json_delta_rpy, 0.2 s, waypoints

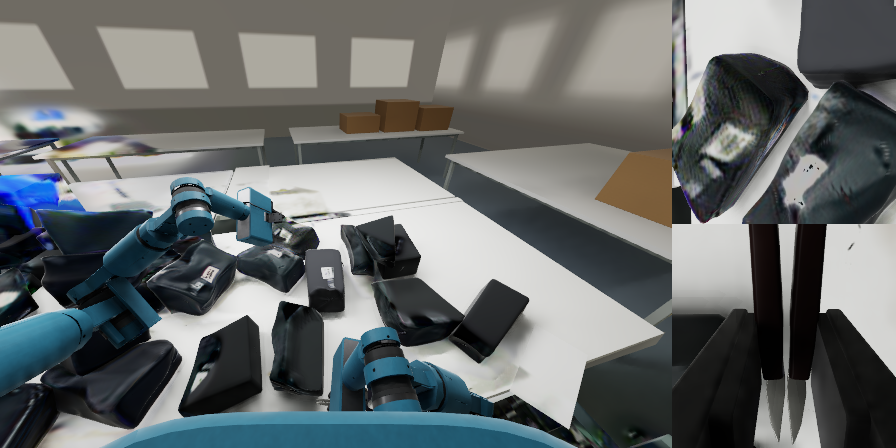R 238 6 103, 5 24 -97, -100 7 -3, 14. L 620 178 317, 59 -38 -71, -80 -14 -59, 70. Base. Camera 56 2 713, 83 0 -56, 0 -100 0

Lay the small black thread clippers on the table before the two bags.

{"right": {"position": {"x": -15.4, "y": 37.9, "z": -23.0}, "rotation": {"roll": 0.6, "pitch": -0.4, "yaw": 9.9}, "grip": 0.00}, "left": {"position": {"x": 0.0, "y": 0.1, "z": 0.0}, "rotation": {"roll": -0.1, "pitch": 0.0, "yaw": 0.0}, "grip": 0.99}, "base": {"forward": 0.0, "left": -0.1, "turn_left": 0.0}}
